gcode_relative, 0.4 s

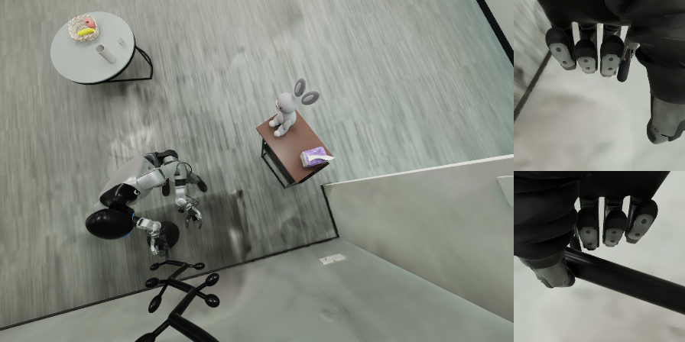R 323 -108 706, 77 50 -39, -62 74 -27, 18, tips -11 -87 131, -12 -120 135, -3 -86 84, 11 -90 81, 23 -97 75. L 275 106 754, 78 -57 26, 61 59 -53, 60, tips -2 65 139, -3 142 139, 9 90 84, 21 93 81, 32 98 73. Camera 319 517 1760, -13 8 -99, 51 86 0

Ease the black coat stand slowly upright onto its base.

T1 G91 G1 X-5.3 Y-39.2 Z12.0 A2.9 B-1.1 C-2.9 S0.0
T2 G91 G1 X0.3 Y-0.1 Z-0.2 A0.0 B0.0 C0.0 S63.7
